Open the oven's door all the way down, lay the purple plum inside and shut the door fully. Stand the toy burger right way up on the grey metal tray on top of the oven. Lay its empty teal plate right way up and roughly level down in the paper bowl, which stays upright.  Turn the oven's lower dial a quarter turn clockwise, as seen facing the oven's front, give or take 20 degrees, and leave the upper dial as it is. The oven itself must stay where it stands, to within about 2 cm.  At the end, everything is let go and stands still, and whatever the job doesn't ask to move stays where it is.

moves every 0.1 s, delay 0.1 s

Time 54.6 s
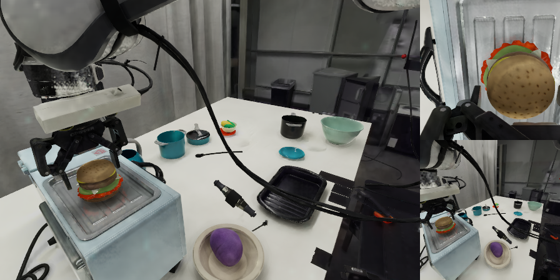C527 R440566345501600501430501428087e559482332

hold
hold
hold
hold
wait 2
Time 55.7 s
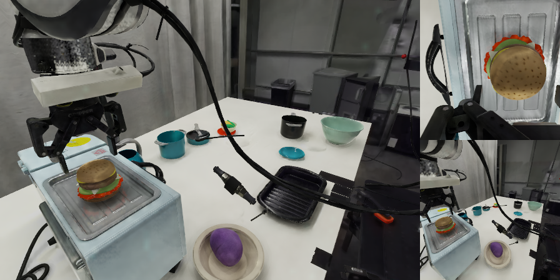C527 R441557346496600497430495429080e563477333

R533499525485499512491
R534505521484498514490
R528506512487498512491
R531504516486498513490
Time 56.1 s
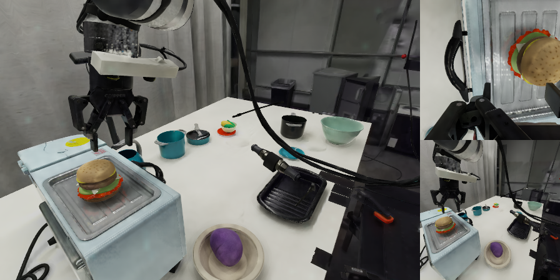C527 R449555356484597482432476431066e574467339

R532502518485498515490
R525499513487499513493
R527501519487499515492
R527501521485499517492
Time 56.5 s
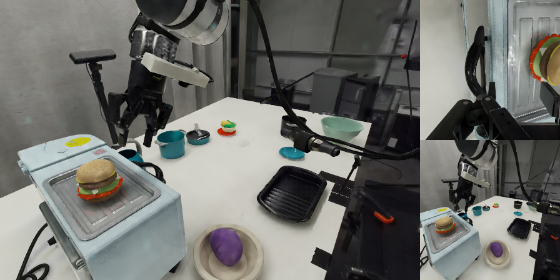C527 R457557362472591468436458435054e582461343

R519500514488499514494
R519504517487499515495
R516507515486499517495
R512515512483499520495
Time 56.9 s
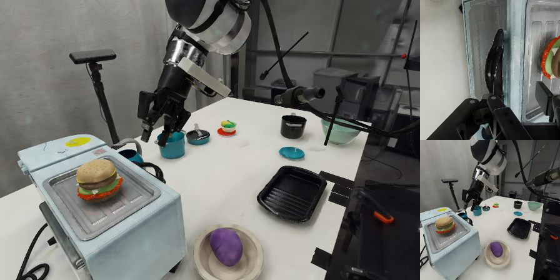C527 R465559368461581456443441443044e588459347

R511522513481499521500
R502527506482499519500
R493527500485498516500
R485524495487498513500
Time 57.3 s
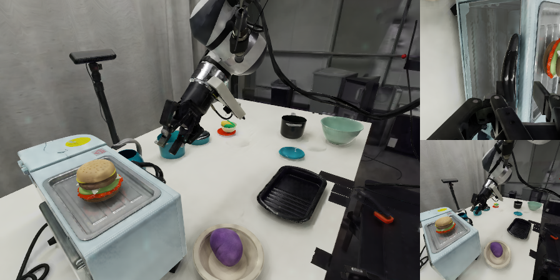C527 R471566372447564444455424454040e590461353

R482513494491498510500
R479506493494499508500
R478499495496499506500
R477497497497500505500
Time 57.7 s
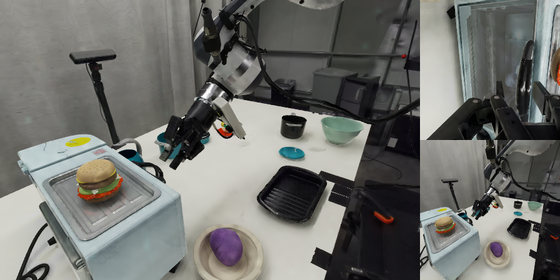C527 R471574369444557439460418459040e588465359

R478497498498500504500
R478500499498500504500
R478502500499501504500
R477503500499501504500
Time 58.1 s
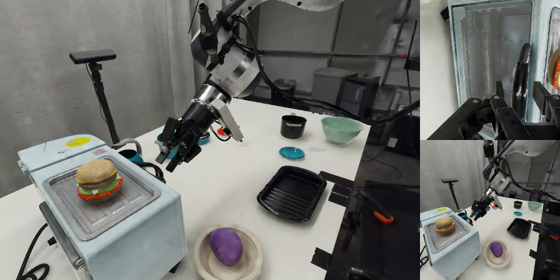C527 R469574366444555438462417460040e587466359

R478503501499501504500
R479501502499501503500
R481500504500501503500
R482499505500501503500
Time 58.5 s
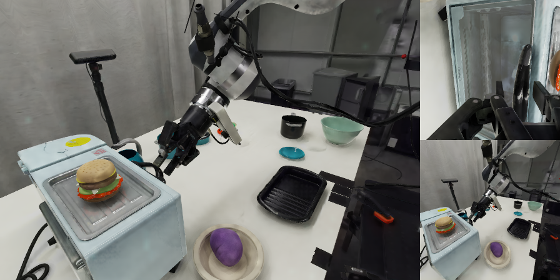C527 R468575365444555438462416461040e586467360

R483498505500501503500
R483498505500501503500
R485499504499501503500
R489500503
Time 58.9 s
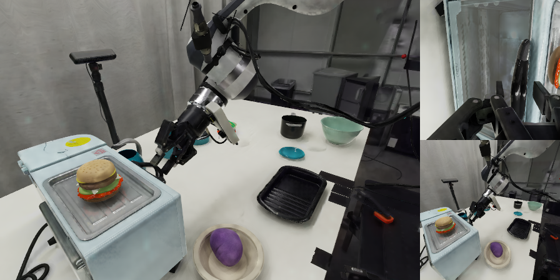C527 R465574366443554438463416460040e586468360

R494501502
R498501501
hold
R502498499
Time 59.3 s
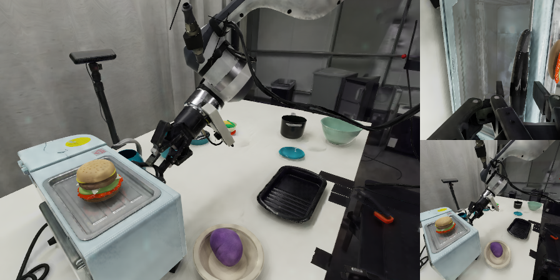C527 R463575367442553438464415461040e585470362

R502498499
R502498499
R502498500
R503498500
R503498500
R503498500
R503498500
R503498500
R503499500
R503499500
R503500499
R503501499
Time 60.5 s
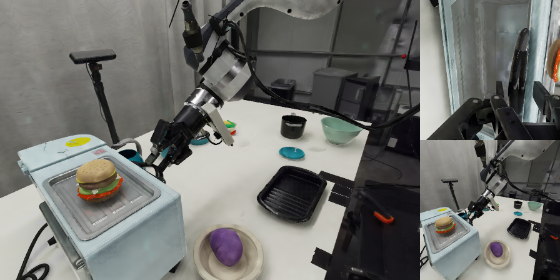C527 R463574367442553438464415461040e585470362

R502501499
hold
hold
hold
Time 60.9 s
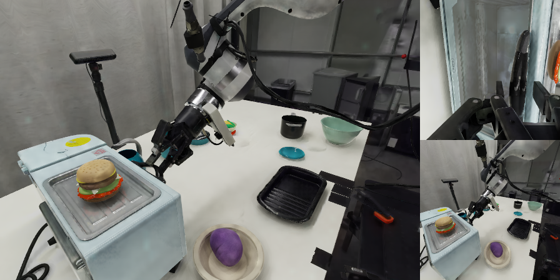C527 R463575366442553438464415461040e585469361

hold
R501501500
R501502501
R501502501500500500460
R500501501500500500460
R500501501500500500463
R500501500500500500473
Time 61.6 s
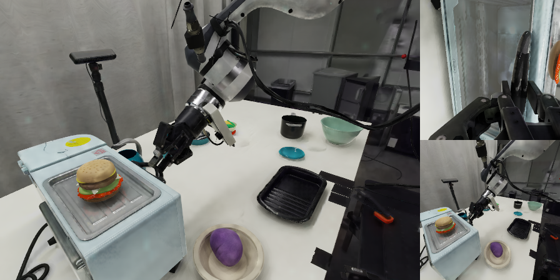C527 R464575367442553438464415461026e585469362

R500501500501500500479
R500501500501500500479
R500501500501500500479
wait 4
R507505508499500502490
R514508516497500503490
R523515525494500506490
R531521533492499507490
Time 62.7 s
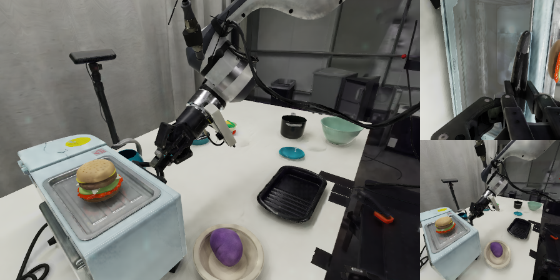C527 R464575367441552438464415462021e585469362

R527520529493498506490
R526525529492498507490
R524528526491498508490
R517522518493498507490
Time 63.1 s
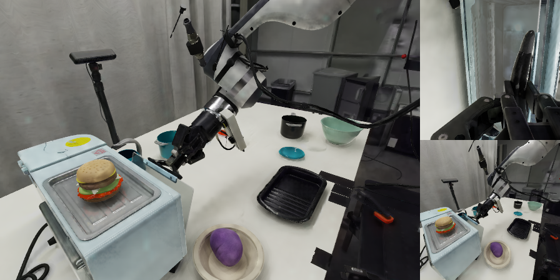C527 R472580376438545436469411468021e588473368

R516526517492497507490
R514527516493497507490
R513527515493497507490
R510523511494497506490
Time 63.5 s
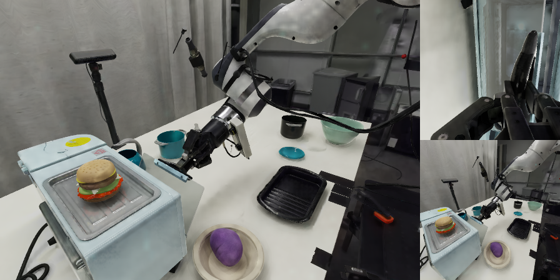C527 R477586381435538434473407473021e590478374

R508522509495497505490
R506520507495497505490
R505519506496497505490
R504518505496497504490
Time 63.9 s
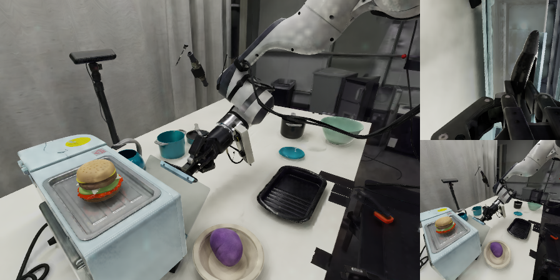C527 R480591384434533433477406477020e590483379

R504518505496497504490
R503517504496497504490
R503517504497496504490
R503517504497496504490
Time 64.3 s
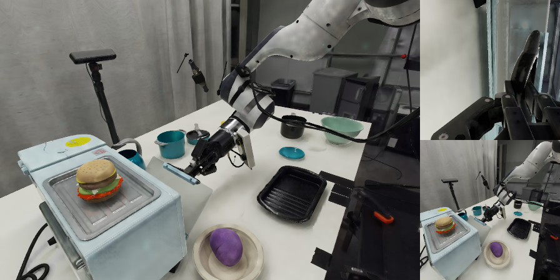C527 R481594385433530432478405479020e590486381

R502515503497496504490
R502512502498496503514
R501509501498496502512
R500507500498496502512
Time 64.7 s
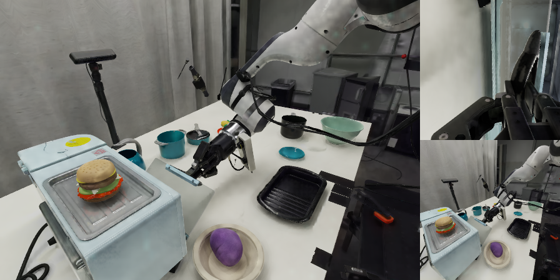C527 R482596386432528432480404480023e590489383

R499505501498497501500
R499504501498497501500
R499503502498497501500
R499503502
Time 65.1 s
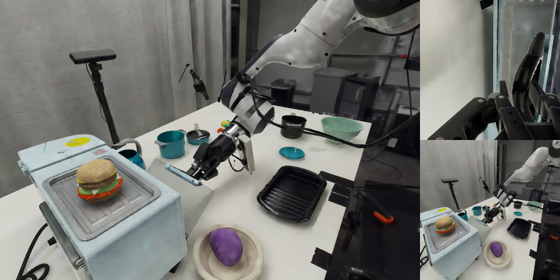C527 R482597385433528431482404480032e590490383

R499502502
hold
hold
R500498500
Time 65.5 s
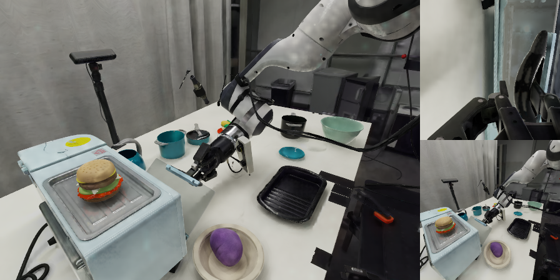C527 R482598386434526429484403480032e590493384

R500498499
R500498499
R501498498
R501498498
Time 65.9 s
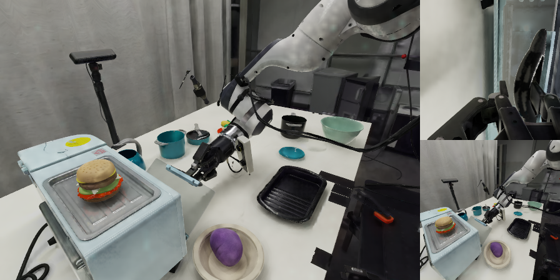C527 R481598386434526429483403481032e589493384

R501498498
R501498498
R501498499
R501498499
R501498499
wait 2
R502500499
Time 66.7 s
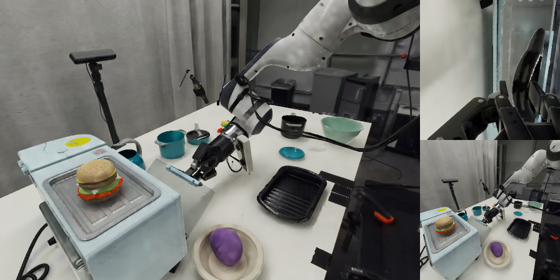C527 R481598386434526429483403481032e589493384

R502501499
R501501499
hold
hold
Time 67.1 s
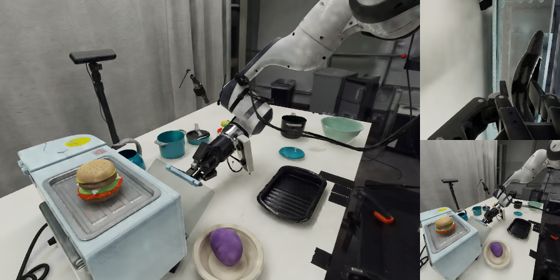C527 R482598386435526429483403481032e590492384

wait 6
R508494510500501499500
R516486519500502497500
R511475513498506490489
R504465502497508484489
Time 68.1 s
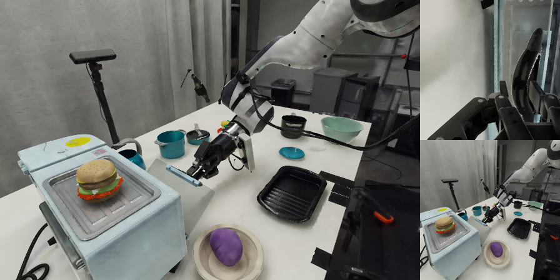C527 R483597388434528430480404481030e590490383

R494461488496510479485
R487462480496512476492
R484474476496513475491
R485487477496514475500
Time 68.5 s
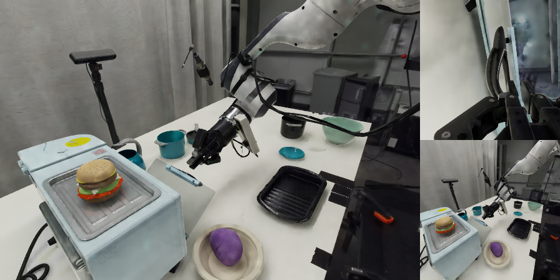C527 R482587388435538435460409487012e591479377

R489505481496514475500
R492519485495515476500
R498529494495515476500
R503535501495514476500
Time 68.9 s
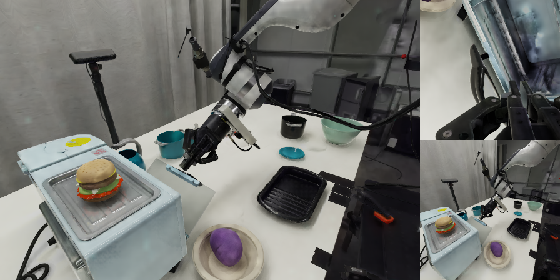C527 R478586383438551441440420494009e589472368

R507539507495513475500
R508543506494512475500
R506546505494512475500
R504549504494511475500
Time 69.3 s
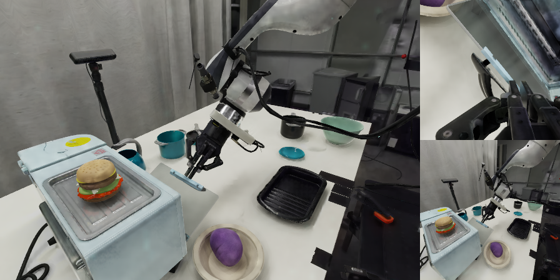C527 R481596385445565448421440509009e585472365

R505521493494503476523
R507491483492496477523
R511476472491491479539
R516472466491489481529
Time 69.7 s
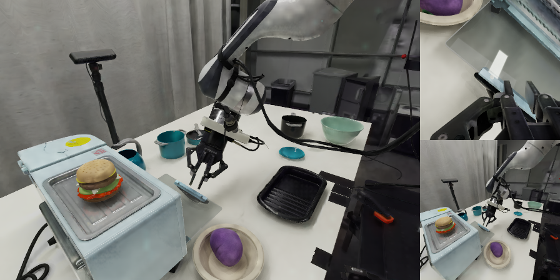C527 R485601382461574445409461514026e581473363

R519478468492490484520
R523490465493491484529
R525499462493491485520
R526504460493491485518
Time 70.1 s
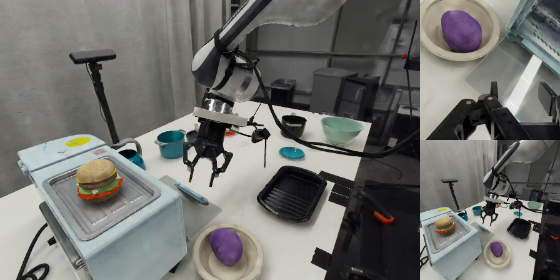C527 R490594373478575437403477507055e581470359

R522505467494492488511
R520504471494493490520
R518503475495494491518
R517502477495495491514
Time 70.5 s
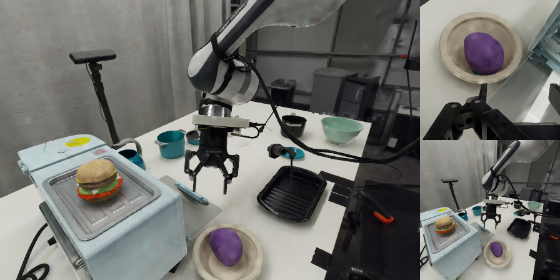C527 R496595364491573433401488500078e580470357

R515502480496495492505
R512502482497496493500
R510501484497496494500
R509501486497496495500
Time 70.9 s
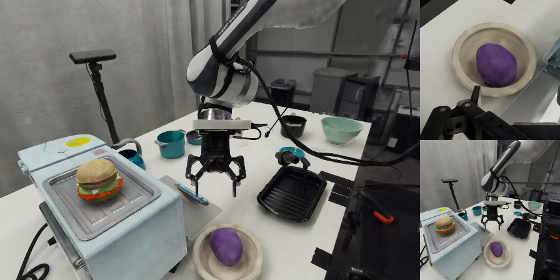C527 R500596359497572431400494497088e580470356

R509501487497496495500
R508501488497497495500
R508501488497497495500
R506501490497497496500
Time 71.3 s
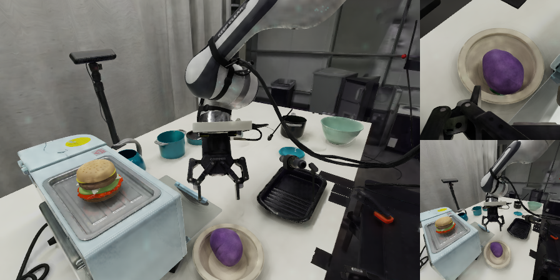C527 R502596356502571430400497495088e579470356

R505501492498498497500
R503501494498498498500
R503501495
R502501496
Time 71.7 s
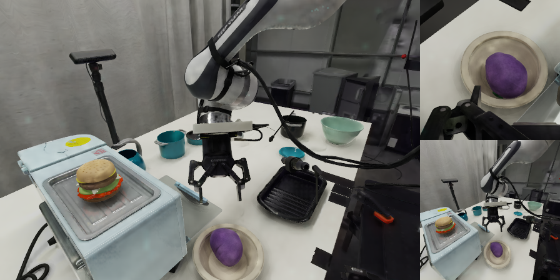C527 R503596355503570429400499494088e579470355

R502501496
R501501496
R500501498
R499502499
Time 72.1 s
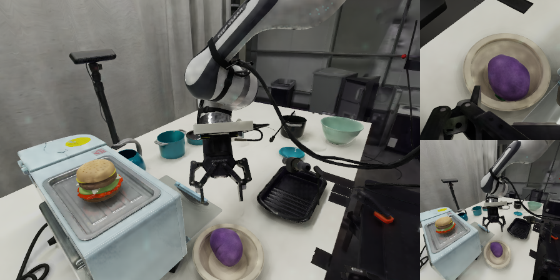C527 R504595354505570428400500493088e579470355

R498502500
R497502501
R497502501
R497502501
R497501501
R498501501
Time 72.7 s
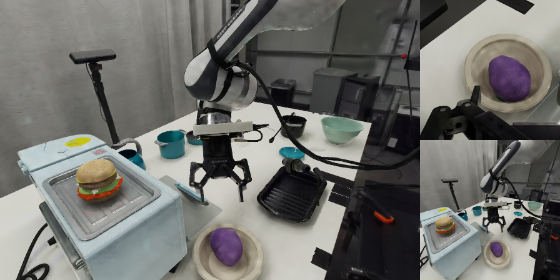C527 R503596354506569428400500492088e578470356

hold
hold
hold
hold
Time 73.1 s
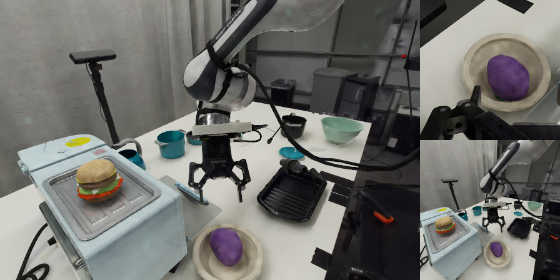C527 R503596354506569428400500492088e578471356

hold
R502510489500498500500
R504520480500497500500
R505524476500496500500
R505529475501497501500
R504528479501498502500
R504525483502499502500
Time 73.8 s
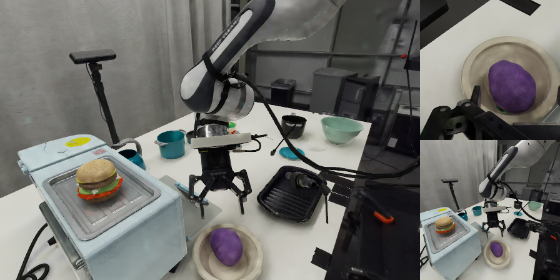C527 R504601348509568427401502489088e576473355

R503518489501499503500
R502515491501500503500
R501513492501500504500
R501512492501500504500
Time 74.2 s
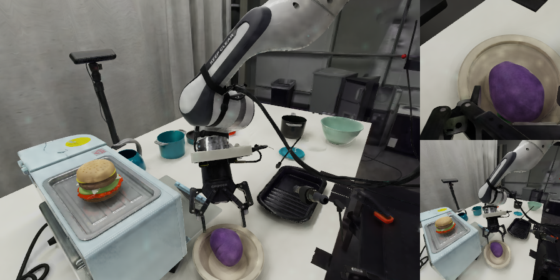C527 R505607344511568428401503488088e573475355

R501511492501500504500
R501511492501500504500
R501511492501500504500
R501511491500501504500
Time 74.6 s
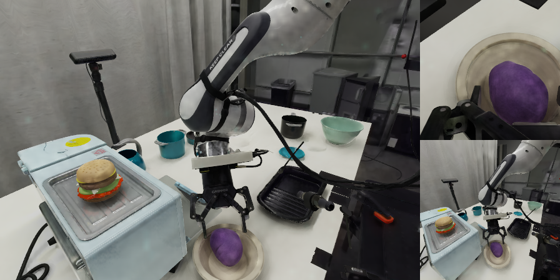C527 R505609342511569428401503488088e573476355

R500509492500501504500
R500506494500501504500
R499504496500501504500
R499502497500501504500
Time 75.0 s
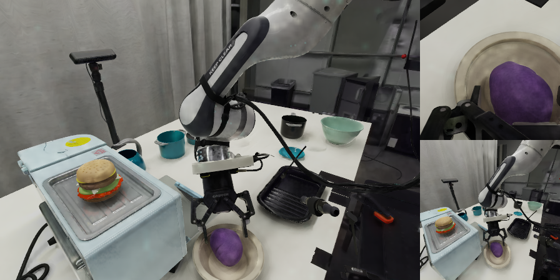C527 R505612341512569428401504487088e572477355

R498502497500501504500
R498502497500501504500
R499501497500501504500
R500500497
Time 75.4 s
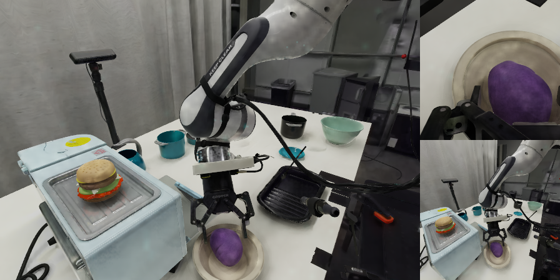C527 R505612341510569428401502487088e572477355

R501499498
R501497499
R501496500
R501496501
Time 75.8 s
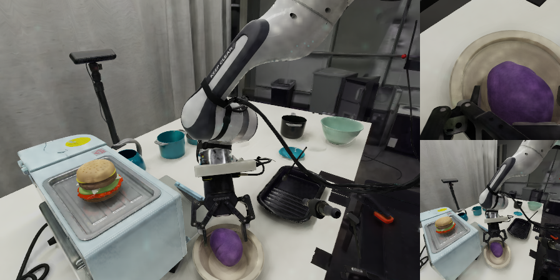C527 R505613340509569428401500488088e572477355

R501496501
R501497501
hold
hold
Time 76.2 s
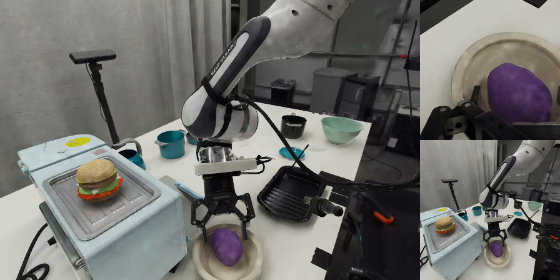C527 R505612340508569429401500488088e572476355

hold
hold
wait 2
R499501501500500500460
R499501500500500500460
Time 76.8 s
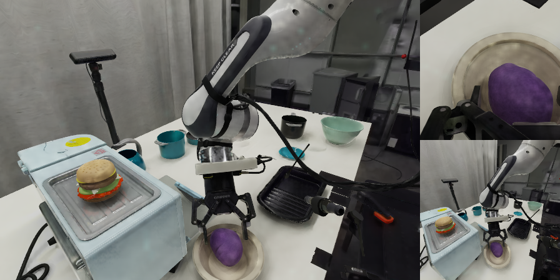C527 R505612340509569429401500488087e573476355

R499501500500500500460
R499501500500500500460
R499501500500500500460
R499501500500500500460
